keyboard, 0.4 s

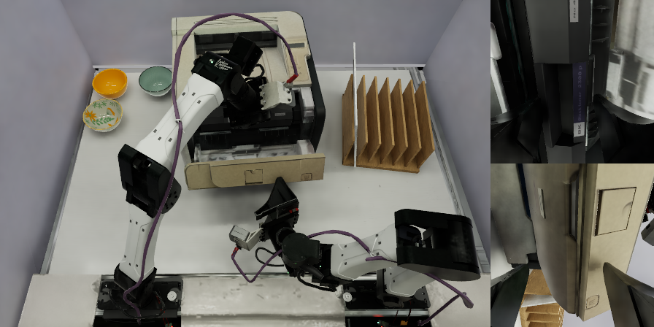R 78 800 376, -40 8 92, 0 -100 9, 82. L 6 747 570, 41 88 26, 9 25 -97, 54. Camera 958, 0 87 50, 100 0 0

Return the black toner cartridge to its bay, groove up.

L> d1 r17 w3 i2 e1 l1 z7
